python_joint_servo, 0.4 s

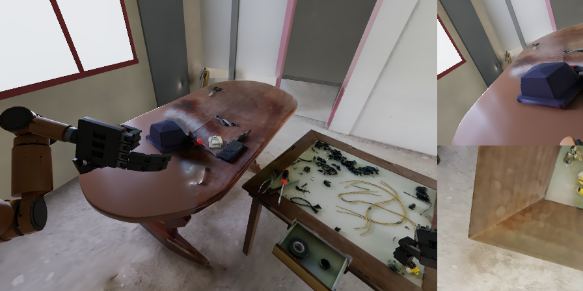R joints 64 -58 39 101 -64 -109 -68, 379 -682 48, -12 -9 -99, -30 95 -6, 54, tips -96 -74 149, -107 -130 155, -82 -146 151, -37 -90 42, -19 -109 35. L joints -111 -68 -134 95 -97 -118 -51, 630 314 305, 85 0 -53, 16 -95 27, 151, tips -94 46 167, -183 208 115, -160 232 110, -37 91 42, -19 109 35. Torso joints 500. Base. Camera 91 -2 739, 80 0 -60, 2 -100 1
right.servo_j([1.118, -1.006, 0.675, 1.758, -1.112, -1.894, -1.195])
right.gripper.move(0.054)
right.move_thumb(-0.096, -0.074, 0.149)
right.move_index(-0.107, -0.130, 0.155)
right.move_middle(-0.082, -0.146, 0.151)
right.move_ring(-0.037, -0.090, 0.042)
right.move_little(-0.019, -0.109, 0.035)
left.servo_j([-1.937, -1.185, -2.339, 1.659, -1.690, -2.055, -0.892])
left.gripper.move(0.151)
left.move_thumb(-0.094, 0.046, 0.167)
left.move_index(-0.183, 0.208, 0.115)
left.move_middle(-0.160, 0.232, 0.110)
left.move_ring(-0.037, 0.091, 0.042)
left.move_little(-0.019, 0.109, 0.035)
torso.move(0.500)
base.move(0.000, 0.000, 0.000)

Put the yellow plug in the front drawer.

right.servo_j([1.103, -1.043, 0.665, 1.707, -1.119, -1.914, -1.153])
right.gripper.move(0.053)
right.move_thumb(-0.095, -0.074, 0.149)
right.move_middle(-0.081, -0.145, 0.151)
right.move_ring(-0.038, -0.091, 0.042)
left.move_index(-0.183, 0.207, 0.115)
